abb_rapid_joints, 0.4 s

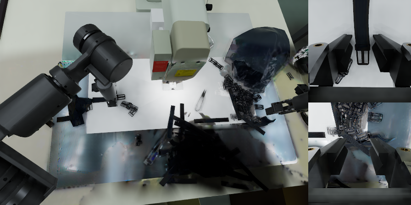R joints -47 55 79 -104 51 135 25, 406 -418 129, 3 1 -100, -2 -100 -1, 33. L joints -143 -109 142 -45 -31 93 -141, 522 134 17, 0 0 -100, 100 4 0, 29. Camera 308 54 640, 28 -11 -95, -8 -99 9
T_ROB_R: MoveAbsJ [-46.9,54.7,79.4,-104.1,50.8,134.6,25.2], vmax, fine, tool0;
T_ROB_R: g_MoveTo 32.5;
T_ROB_L: MoveAbsJ [-142.9,-108.7,141.8,-44.8,-31.1,92.8,-141.3], vmax, fine, tool0;
T_ROB_L: g_MoveTo 28.7;

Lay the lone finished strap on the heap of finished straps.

T_ROB_R: MoveAbsJ [-46.7,54.6,79.5,-104.0,50.9,134.7,25.1], vmax, fine, tool0;
T_ROB_R: g_MoveTo 34.6;
T_ROB_L: MoveAbsJ [-142.8,-108.8,142.0,-44.3,-31.0,92.3,-141.3], vmax, fine, tool0;
T_ROB_L: g_MoveTo 30.5;
